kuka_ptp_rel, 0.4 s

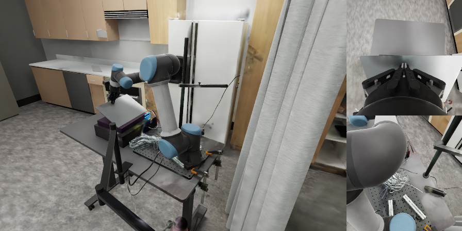R joints -171 -71 93 -131 -84 -17, 642 268 246, 30 16 -94, 46 -89 0, 1. Camera -732 590 785, 76 -48 -44, -54 -84 0

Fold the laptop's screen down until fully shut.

PTP_REL {A1 0.15, A2 1.38, A3 0.24, A4 -1.64, A5 -0.04, A6 0.14}
GRIP(0.5)
